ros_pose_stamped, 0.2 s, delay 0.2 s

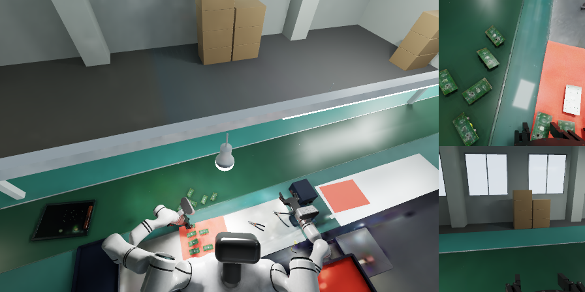R 419 -334 226, 93 24 -28, 25 -97 0, 64. L 295 213 57, 19 -28 -94, -84 -54 -1, 40. Camera -78 63 1262, 62 -1 -78, 3 -100 3
right_pose: {position: {x: 0.4195, y: -0.3336, z: 0.2264}, orientation: {x: -0.793, y: -0.101, z: -0.595, w: 0.079}}
right_gripper: {position: 0.0642}
left_pose: {position: {x: 0.2947, y: 0.2127, z: 0.0565}, orientation: {x: 0.865, y: -0.472, z: 0.150, w: 0.078}}
left_gripper: {position: 0.0399}

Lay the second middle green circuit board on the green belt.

left_pose: {position: {x: 0.2546, y: 0.1411, z: 0.0553}, orientation: {x: 0.783, y: -0.592, z: 0.153, w: 0.112}}
left_gripper: {position: 0.0397}
